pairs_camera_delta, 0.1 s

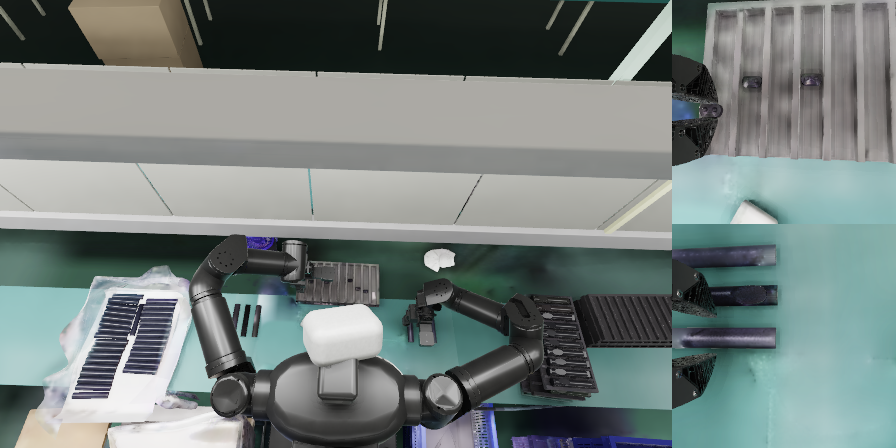R 301 396 1395, -1 53 85, -100 -3 1, 33. L -136 250 1422, 0 43 91, -6 90 -42, 12. Camera 1436, 1 -52 -85

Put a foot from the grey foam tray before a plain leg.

R: position x=+0 y=-2 z=-1 rotation rx=+0.2 ry=+0.0 rz=-0.1 grip=+1 | L: position x=-1 y=+1 z=+0 rotation rx=-0.1 ry=-0.2 rz=-0.3 grip=-12
